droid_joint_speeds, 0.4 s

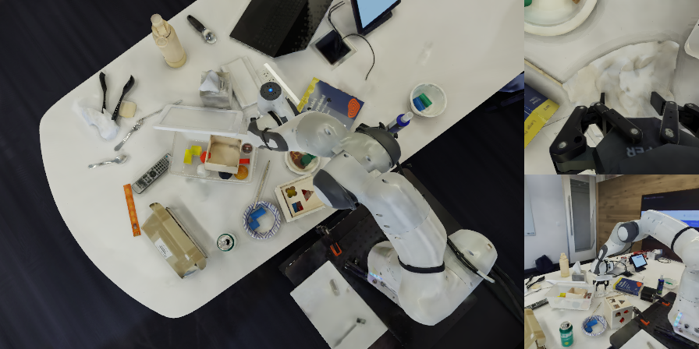R joints 2 68 -6 -82 11 150 16, 678 -42 21, 0 0 -100, 44 90 0, 74. Camera 354 265 1296, 14 -12 -98, -64 -77 0

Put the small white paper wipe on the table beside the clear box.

[0.00, 0.00, 0.00, 0.00, 0.00, -0.01, 0.00, 0.61]
